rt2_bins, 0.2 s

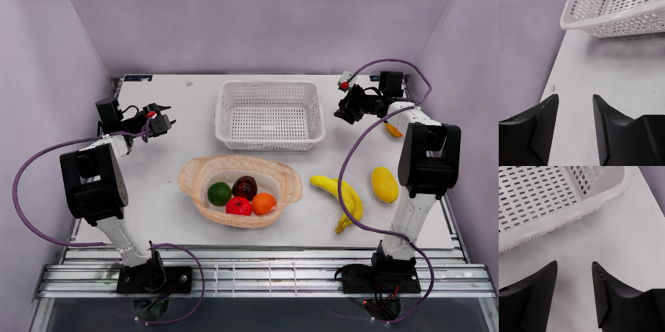R 516 -244 116, 55 68 -48, 83 -49 27, 38. L 461 290 156, 58 -79 -20, -67 -32 -67, 40. Camera -204 30 933, 52 2 -85, 0 -100 -2

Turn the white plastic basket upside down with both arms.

0 129 126 126 122 100 146 139 135 122 122 133 113 117 136
